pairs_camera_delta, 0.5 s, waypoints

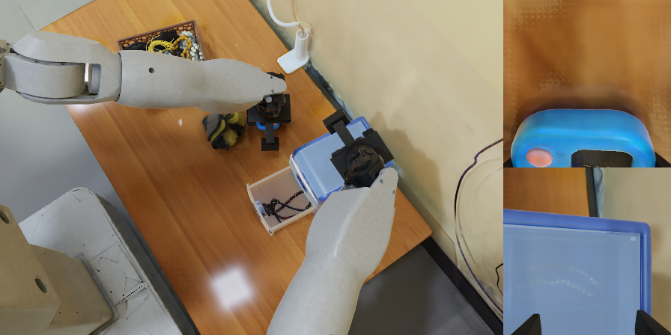R 220 -44 942, 9 -31 95, 81 -53 -25, 49. L 42 -130 1161, 1 15 99, -100 3 0, 61. Camera 1089, -2 -29 -96

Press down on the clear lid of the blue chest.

R: position x=-8 y=+13 z=+18 rotation rx=-0.3 ry=-0.3 rz=-0.2 grip=+1 | L: grip=-6
